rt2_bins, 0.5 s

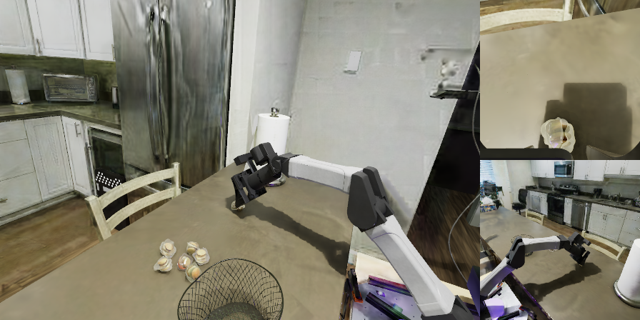R 595 -188 40, 71 -15 -68, -21 -98 -1, 63. Camera 254 533 499, 43 -83 -35, -88 -48 7

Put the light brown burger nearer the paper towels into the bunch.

0 134 127 119 127 126 128 35
